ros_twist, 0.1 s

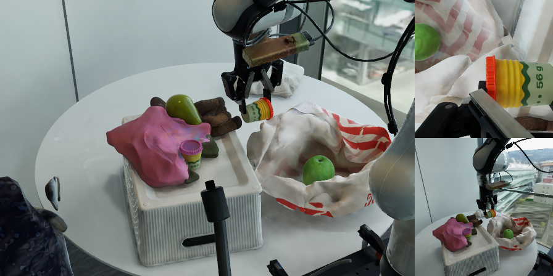R 503 30 283, -10 -6 -99, -2 100 -6, 59. Camera -501 641 1017, 73 -36 -57, -44 -90 0

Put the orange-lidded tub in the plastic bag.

twist: {linear: {x: -0.060, y: -0.132, z: -0.009}, angular: {x: -0.26, y: 0.06, z: 0.15}}
gripper: {position: 0.019}
